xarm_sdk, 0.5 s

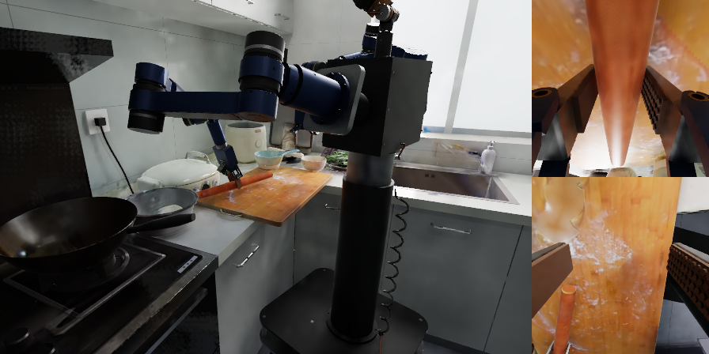R 369 -202 188, 1 0 -100, -97 -24 0, 71. L 452 140 63, -1 -34 -94, 100 -4 0, 34. Camera -453 883 490, 66 -68 -32, -71 -70 0
right.set_servo_cartesian([368.8, -201.7, 188.0, -179.7, -0.2, -75.9])
right.set_gripper_position(804)
left.set_servo_cartesian([452.4, 139.9, 63.2, 179.7, 19.9, 87.5])
left.set_gripper_position(379)

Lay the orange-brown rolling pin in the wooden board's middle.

right.set_gripper_position(816)
left.set_servo_cartesian([427.8, 73.5, 108.2, 179.5, 19.9, 86.9])
left.set_gripper_position(323)
